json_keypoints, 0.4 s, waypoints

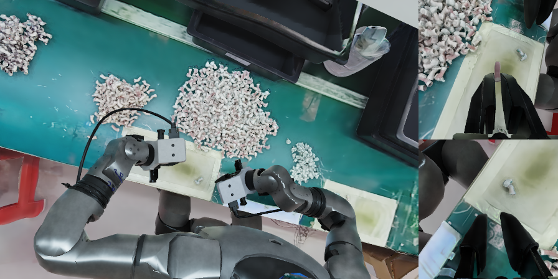R 94 42 37, -36 48 -80, 83 55 -5, 14. L 134 171 70, 7 -71 -70, -93 -29 21, 7. Camera 162 241 735, 6 -20 -98, 27 -94 20
{"right": {"points": [138.2, -15.0, 133.2, 80.0, 32.7, 38.2, 108.8, 51.7, 36.3]}, "left": {"points": [125.9, 256.3, 153.2, 122.0, 166.8, 72.3, 146.8, 174.6, 66.8]}}

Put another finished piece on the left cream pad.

{"right": {"points": [129.8, -80.3, 138.3, 81.6, -13.4, 49.4, 115.9, -3.8, 45.2]}, "left": {"points": [133.4, 231.8, 138.9, 119.2, 134.6, 69.1, 137.4, 140.8, 59.9]}}
